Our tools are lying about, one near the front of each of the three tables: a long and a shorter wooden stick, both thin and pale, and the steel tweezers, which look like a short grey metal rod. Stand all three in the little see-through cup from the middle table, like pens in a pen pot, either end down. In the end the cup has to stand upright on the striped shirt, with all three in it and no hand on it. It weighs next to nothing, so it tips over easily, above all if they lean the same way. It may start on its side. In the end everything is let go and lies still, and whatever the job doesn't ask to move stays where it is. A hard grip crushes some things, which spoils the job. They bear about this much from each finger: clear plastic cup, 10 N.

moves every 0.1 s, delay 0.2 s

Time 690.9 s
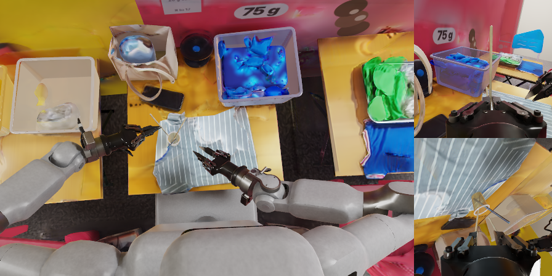C579 R489766291428545553431457442029e624693240 L460754308588528537542487410003e362673220

hold
L502509501
L504519502
L504528499
L503531496
L502530495
L502527495
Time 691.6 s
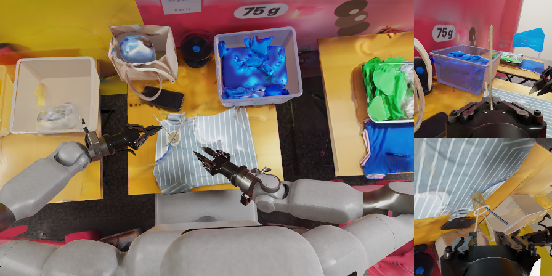C579 R489766291428545553431457442029e624693240 L462762309588528538542488410003e363678223

L502522495
L502518495
L501511497e503510498
L500506498e502507497
hold
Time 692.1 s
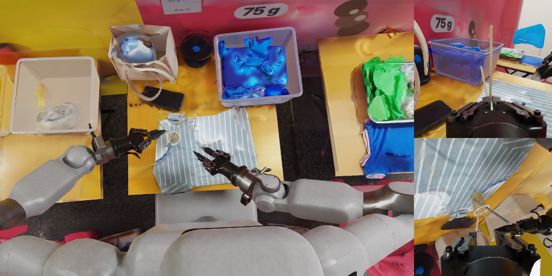C579 R489766291428545553431457442029e624693240 L463771307588528537542487410003e365683225

L501501498
L501502498
L501501498
hold
hold
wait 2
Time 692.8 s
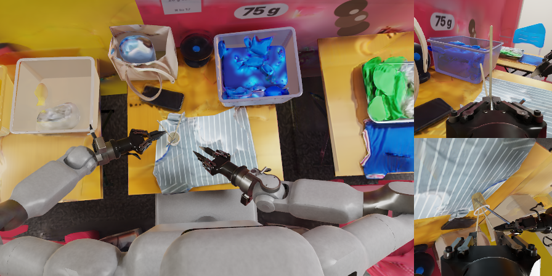C579 R489766291428545553431457442029e624693240 L463772307588528538542487410003e365685224

hold
hold
L500500501501500500528
L499500501500500500528
L499500501500500500522
L499500501500500500506
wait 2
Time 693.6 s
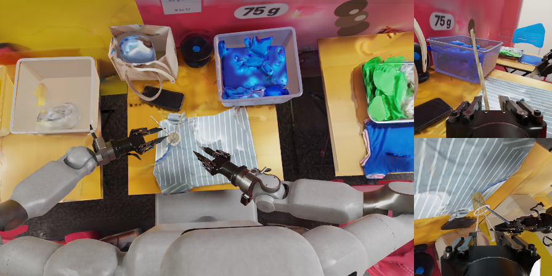C579 R489766291428545553431457442029e624693240 L463772307588528537542487410029e365684224

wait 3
L492496496
L483493492
L470490488
L465488484
L461487483
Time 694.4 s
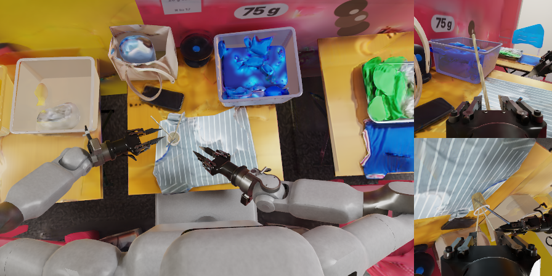C579 R489766291428545553431457442029e624693240 L457769304589528537542487410029e364680221

L462487482
L468490485
L474493488e497488486
L486497493e499495491
L494500498
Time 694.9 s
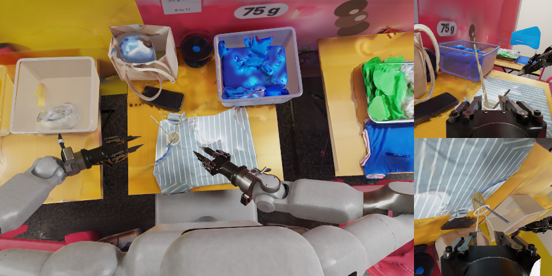C579 R489766291428545553431457442029e624693240 L441762297589528537541487410029e361671215

hold
hold
hold
hold
hold
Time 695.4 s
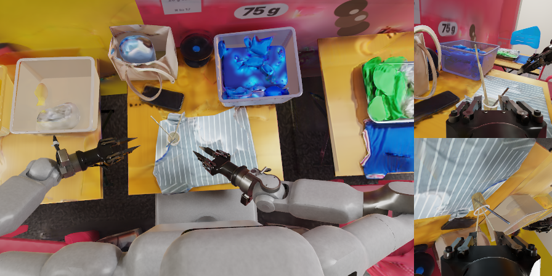C579 R489766291428545553431457442029e624693240 L439762296588528537542487410029e361670213

hold
hold
hold
hold
hold
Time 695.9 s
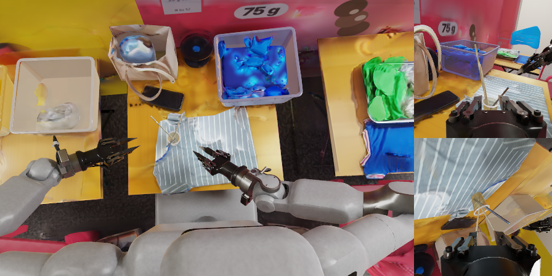C579 R489766291428545553431457442029e624693240 L439762296588528537542487410029e361670213

hold
hold
hold
hold
hold
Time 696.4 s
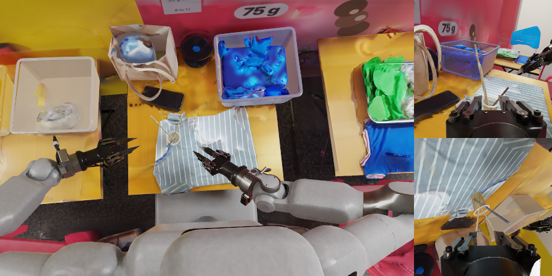C579 R489766291428545553431457442029e624693240 L439762296588528537542487410029e361670213

done
